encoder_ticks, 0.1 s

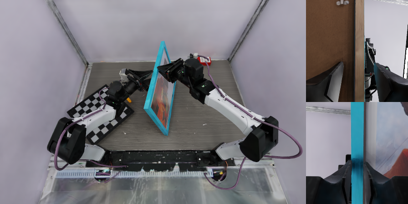R joints 33 83 71 -1 -1 77, 377 -12 319, 80 56 -23, -6 -31 -95, 19. L joints -27 82 42 48 19 -105, 346 35 308, 70 -70 14, 6 24 97, 49. Camera -116 16 856, 50 2 -87, 0 -100 -2
2424,2993,2854,2036,2031,2919,19,1746,2980,2528,2596,2260,858,49

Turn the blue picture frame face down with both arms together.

2426,2994,2857,2033,2017,2916,0,1740,2981,2550,2583,2297,869,10
